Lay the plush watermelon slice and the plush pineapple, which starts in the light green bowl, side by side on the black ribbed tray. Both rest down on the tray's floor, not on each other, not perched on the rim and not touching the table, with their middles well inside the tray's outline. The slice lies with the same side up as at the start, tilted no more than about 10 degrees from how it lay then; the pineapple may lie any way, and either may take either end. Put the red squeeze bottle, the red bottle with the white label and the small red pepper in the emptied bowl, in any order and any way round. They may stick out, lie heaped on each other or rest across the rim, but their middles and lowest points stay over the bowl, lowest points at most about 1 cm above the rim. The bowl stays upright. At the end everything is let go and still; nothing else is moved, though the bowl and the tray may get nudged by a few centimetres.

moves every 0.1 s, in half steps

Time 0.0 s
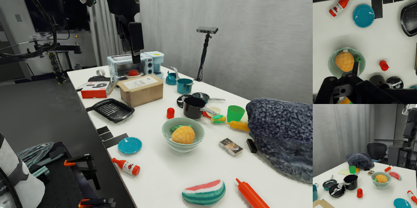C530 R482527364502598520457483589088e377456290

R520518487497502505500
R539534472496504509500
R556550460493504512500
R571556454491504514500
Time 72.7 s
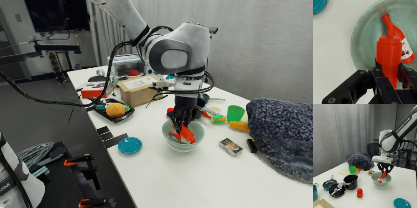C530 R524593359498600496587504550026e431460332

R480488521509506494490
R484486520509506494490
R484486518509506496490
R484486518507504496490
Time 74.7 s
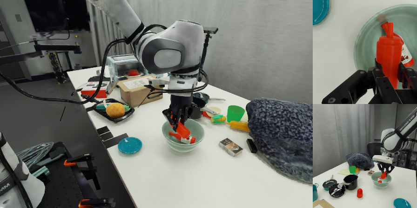C530 R521591361500600500588500547026e429459330

R504500501
hold
hold
hold
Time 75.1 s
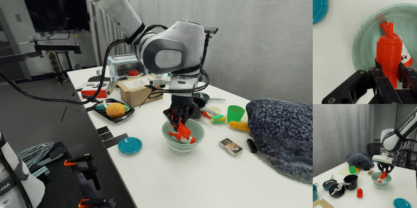C530 R522591361500600500588500547026e429459330

hold
hold
R501516504501500498490
R506532507501502498490
R506532507
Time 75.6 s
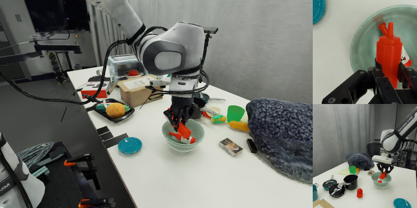C530 R523593362500600501588499547026e430459331

R505540503501502498490
R505540503
R506536501501502496490
R504528499
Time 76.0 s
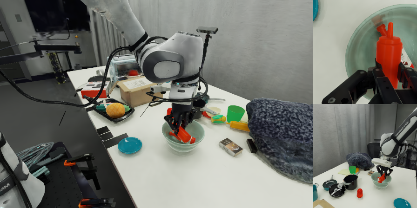C530 R524598363501600502589498546026e433462334

R504522501
R502518501501502498490
R498512499500500500490
R490510494499498502490
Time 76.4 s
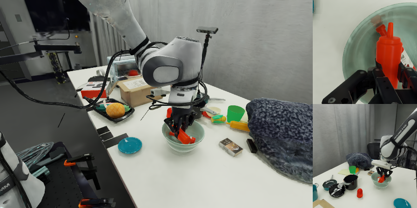C530 R524601363502600501589498546026e434463336

R490506494
R488504493497496503490
R486504491497496503490
R486502491497496503520
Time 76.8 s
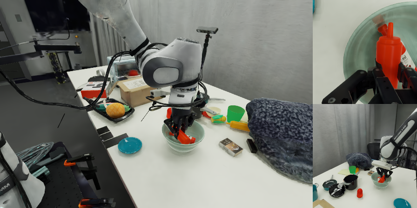C530 R523602363501600501588498547026e434463336

R486502493497498503520
R486500493497498503520
R486500493497498503512
R486500493
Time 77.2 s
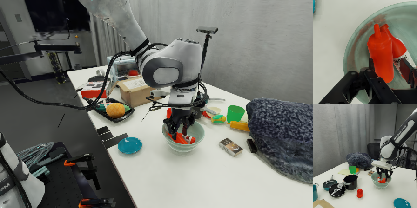C530 R523602362501600501588498547046e434463336

R486500493
R488500493
R490498494
R493496498
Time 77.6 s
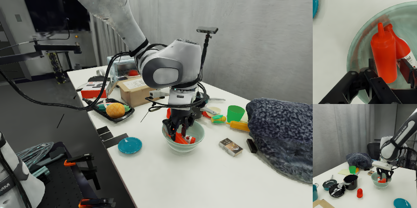C530 R522603362500600500588500548046e434463336

R496496499
R496494499
R496494501
R498494500
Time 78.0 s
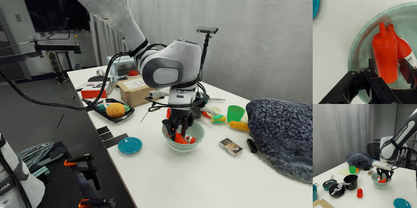C530 R522603362500600499587500549046e434463336

R498494500
R498496499
R500496498
hold
